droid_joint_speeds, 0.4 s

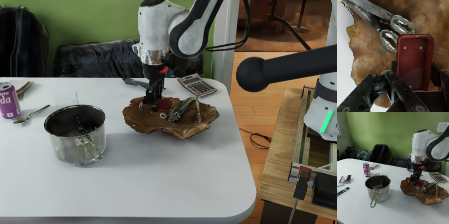R joints 8 22 7 -130 -15 153 16, 517 136 78, 2 -7 -100, -20 98 -8, 51. Camera 95 959 631, 35 -77 -53, -91 -42 0

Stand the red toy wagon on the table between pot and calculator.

[-0.02, -0.08, 0.01, 0.03, 0.05, -0.11, -0.07, 0.88]
